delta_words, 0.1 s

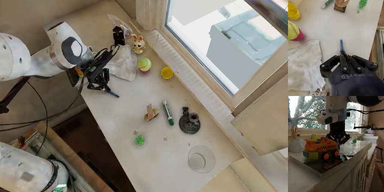R -165 796 443, 42 87 -27, -54 1 -84, 7. Camera 811, 1 89 46, 100 -1 0

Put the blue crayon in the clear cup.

R right 10 up 28 near 9 tipaway 4 cw 7 tipright 1 close 7
